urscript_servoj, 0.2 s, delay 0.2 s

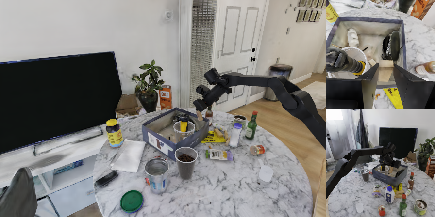R joints -10 140 130 -43 -10 -10, 614 -74 210, 62 7 -78, 8 -100 -2, 20. Camera 164 602 604, 67 -60 -44, -69 -72 -5
servoj([-0.1681, 2.4374, 2.2752, -0.7510, -0.1737, -0.1784])
rq_move(195)

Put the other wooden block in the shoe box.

servoj([-0.1921, 2.5982, 2.3261, -0.6778, -0.0877, -0.1622])
rq_move(255)
